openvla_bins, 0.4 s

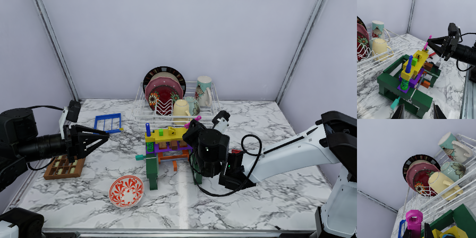R 53 15 645, -16 -61 77, 62 55 56, 12. L -217 50 548, 85 -15 50, 52 34 -79, 33. Camera 652, 2 -77 -64

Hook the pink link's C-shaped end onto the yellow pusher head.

121 132 130 128 128 128 0 128 128 128 128 128 128 90
